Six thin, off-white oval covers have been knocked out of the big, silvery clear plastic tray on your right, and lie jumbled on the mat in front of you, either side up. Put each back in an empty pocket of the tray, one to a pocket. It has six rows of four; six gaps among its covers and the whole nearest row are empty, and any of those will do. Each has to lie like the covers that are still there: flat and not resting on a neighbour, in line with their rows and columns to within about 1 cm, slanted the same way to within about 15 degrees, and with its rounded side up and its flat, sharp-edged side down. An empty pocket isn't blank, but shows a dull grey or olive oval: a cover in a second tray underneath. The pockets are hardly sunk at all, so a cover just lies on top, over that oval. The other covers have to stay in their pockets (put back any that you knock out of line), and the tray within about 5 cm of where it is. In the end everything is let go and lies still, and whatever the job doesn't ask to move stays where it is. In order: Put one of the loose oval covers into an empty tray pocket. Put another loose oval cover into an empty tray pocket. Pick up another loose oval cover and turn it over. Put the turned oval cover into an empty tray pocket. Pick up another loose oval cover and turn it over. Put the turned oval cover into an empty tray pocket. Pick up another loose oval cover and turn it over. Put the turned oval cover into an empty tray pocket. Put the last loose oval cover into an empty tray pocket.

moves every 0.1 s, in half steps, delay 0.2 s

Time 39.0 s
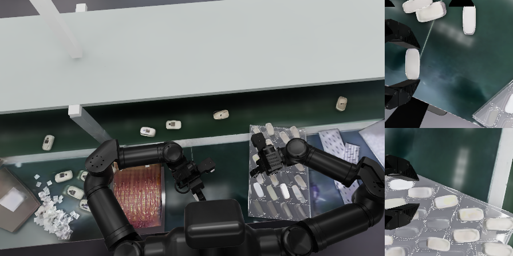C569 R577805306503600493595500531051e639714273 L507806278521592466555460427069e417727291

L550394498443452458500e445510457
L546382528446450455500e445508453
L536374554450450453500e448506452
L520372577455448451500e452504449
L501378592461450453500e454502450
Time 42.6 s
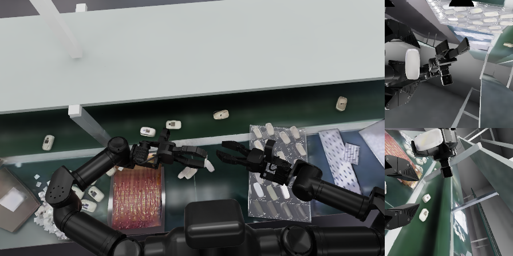C569 R523757322409521536541539582051e646714248 L514743308598496481501404527069e393729268

R479442431521476515500e502498483
R487462446515482510500e502500487
R494480468509488504500e500500491
R497492487504496502500e500500496
R499496497
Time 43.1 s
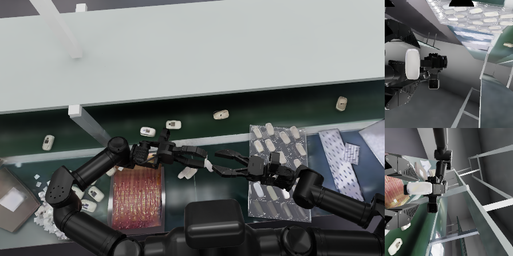C569 R518743307402504520520526594051e647713244 L514743308598496481501404527069e393729268

hold
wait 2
R495500497 L504500500
R490500497 L508500497
R487500498497498501500 L511500496
R487500498 L511500496
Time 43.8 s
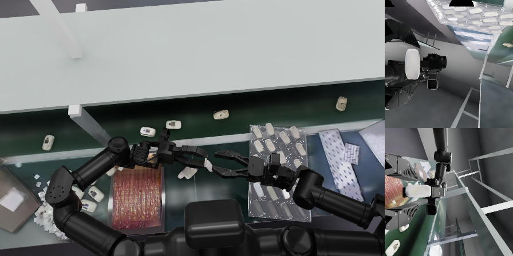C569 R517743307402504520521526594051e647713244 L514743308598496481501404527069e393729268

R494502499 L508500497
R494500499 L506500496
R491500500 L508500497
R489500499 L511500496e504488511
R490500497 L511500496e504486511
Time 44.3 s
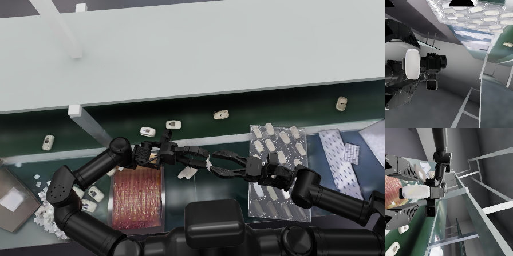C569 R515743307402504520520527594051e646714247 L516743308598496481501404527069e393729268

R492500498 L509500496
R492500498 L505500498
R496500498500498500469
R498500499500498500469
R500500500500500500477
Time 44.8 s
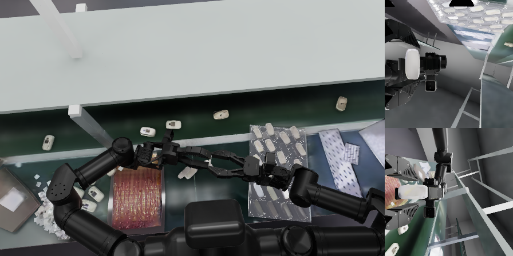C569 R513743307402504519520527594044e646714249 L518743307598496481501404527069e394727269

R498500499500500500491
R498500499500500500491
R498500499500500500490
L501500498500500500514
L501500498500500500509
